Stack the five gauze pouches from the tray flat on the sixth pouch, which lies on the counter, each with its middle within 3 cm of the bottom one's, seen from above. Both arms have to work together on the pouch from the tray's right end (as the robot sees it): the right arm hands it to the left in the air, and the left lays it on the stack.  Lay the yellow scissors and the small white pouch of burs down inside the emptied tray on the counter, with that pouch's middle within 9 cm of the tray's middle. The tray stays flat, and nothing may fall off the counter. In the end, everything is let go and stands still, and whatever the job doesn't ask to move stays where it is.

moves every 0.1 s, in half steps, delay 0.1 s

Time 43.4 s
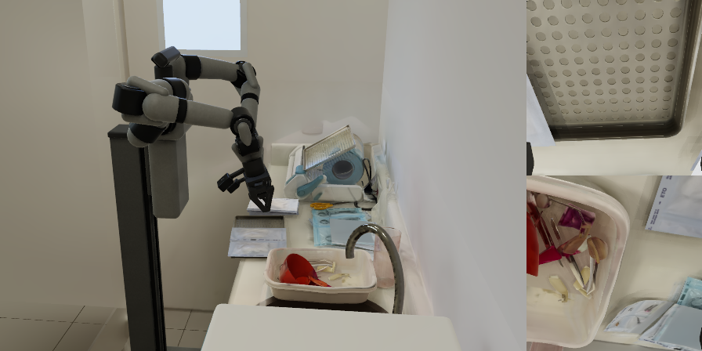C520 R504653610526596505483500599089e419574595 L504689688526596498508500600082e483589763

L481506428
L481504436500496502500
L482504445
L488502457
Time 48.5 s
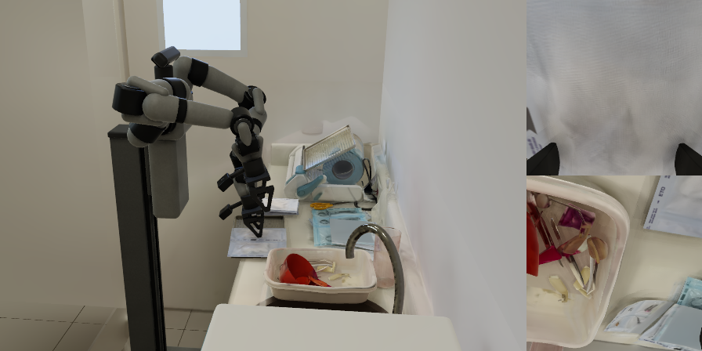C520 R504653610526596505483500599089e419574595 L499700663525597500501500600056e492606742

L500458500
L502442504
L508456501
L506484503
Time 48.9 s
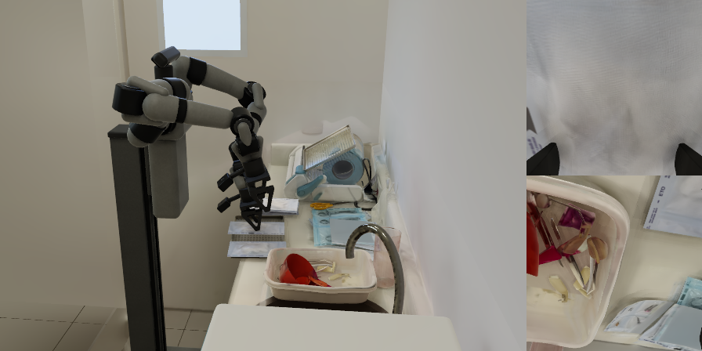C520 R504653610526596505483500599089e419574595 L499693663525597499502501600056e492603744

L503498506
hold
L500500504
hold
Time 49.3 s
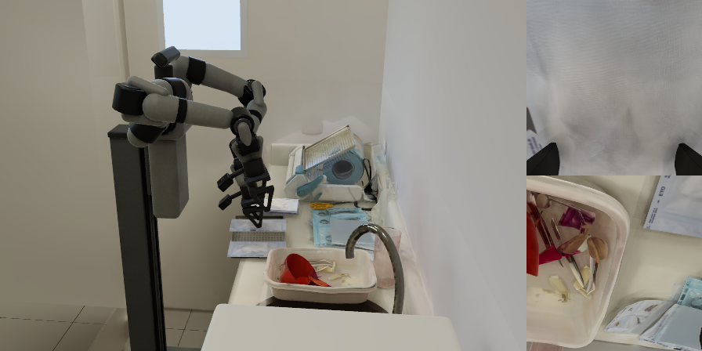C520 R504653610526596505483500599089e419574595 L499692663526597499502501600056e492601744

hold
hold
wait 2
L504496522
L508490541500502500500
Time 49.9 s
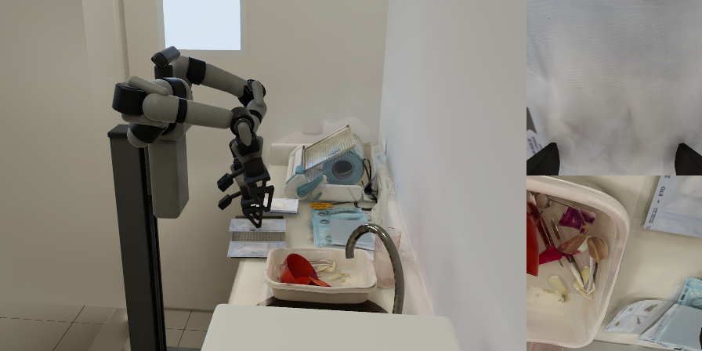C520 R504653610526596505483500599089e419574595 L499692664525597500501500600056e491601745

L516482559500504498500
L519482566500506498500
L519484566
L519484566498504498500
